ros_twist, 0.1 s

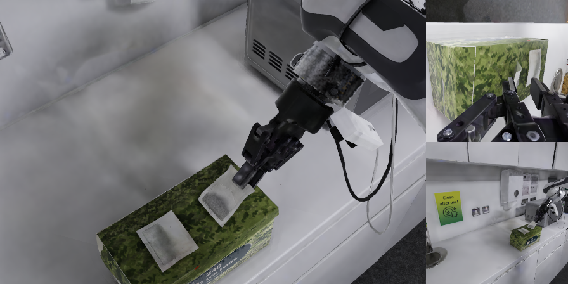R 572 -116 185, 2 74 -67, 1 67 74, 25. Camera 286 182 805, 47 -39 -79, -64 -77 0

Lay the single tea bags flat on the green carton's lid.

twist: {linear: {x: 0.012, y: -0.020, z: 0.079}, angular: {x: -0.35, y: -0.02, z: -0.02}}
gripper: {position: 0.040}
